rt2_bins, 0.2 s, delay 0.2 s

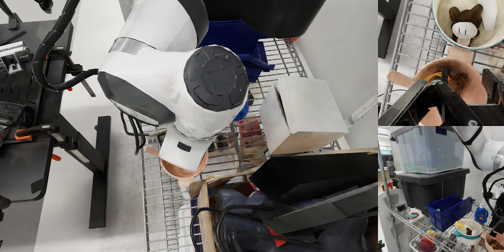R 696 -160 86, -9 27 -96, 94 33 0, 49. Camera 689 -403 611, 2 45 -89, 100 -6 0

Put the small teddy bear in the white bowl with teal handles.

0 128 127 128 127 127 129 112
